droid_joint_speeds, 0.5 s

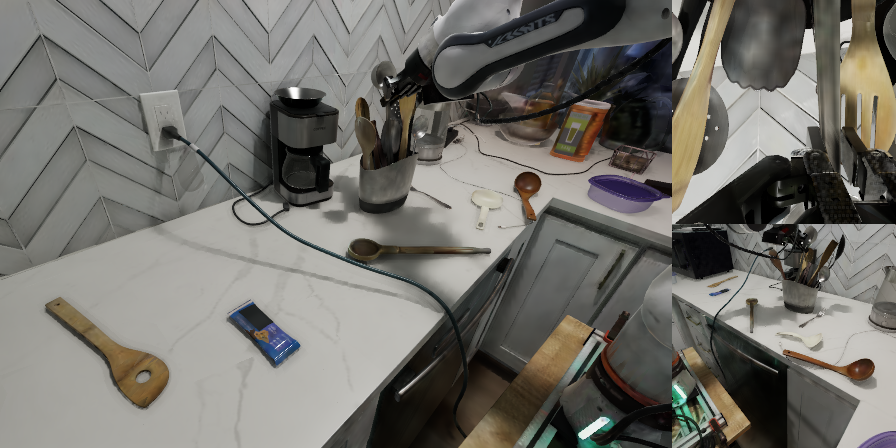R joints -6 -9 2 -125 -3 163 5, 671 -39 281, 71 -6 -71, 9 100 1, 13. Camera 77 617 468, 64 -55 -54, -62 -78 6

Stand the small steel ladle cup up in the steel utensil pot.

[-0.02, 0.05, 0.01, -0.11, -0.06, 0.16, 0.06, 1.00]
